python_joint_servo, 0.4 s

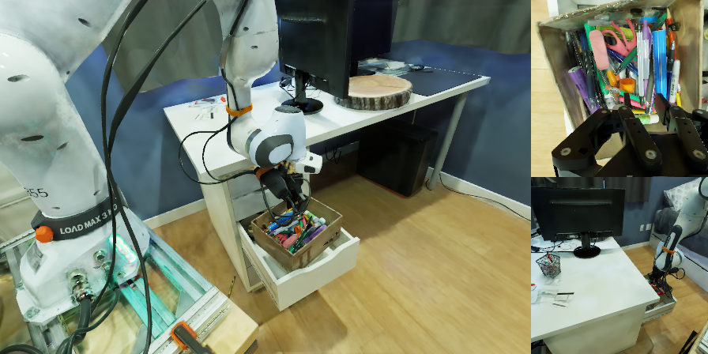R joints -11 52 0 -127 0 180 9, 475 -88 -146, 3 0 -100, 33 94 1, 36. Camera -33 -487 432, 58 59 -57, 66 -74 -9
arm.servo_j([-0.190, 0.900, 0.003, -2.214, 0.005, 3.147, 0.159])
arm.gripper.move(0.036)

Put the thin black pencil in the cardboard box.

arm.servo_j([-0.236, 0.535, 0.002, -2.458, 0.000, 2.997, 0.117])
arm.gripper.move(0.079)
